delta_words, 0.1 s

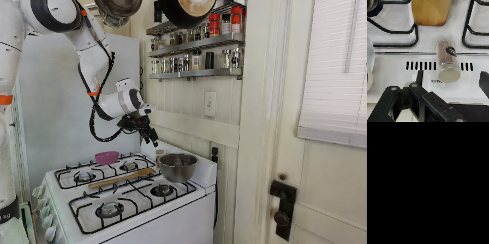R -151 286 1000, 33 91 25, -63 1 78, 76. Camera 451, 0 17 99, 100 -2 0

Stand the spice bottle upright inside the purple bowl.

R right 15 down 47 away 19 tipaway 0 close 1
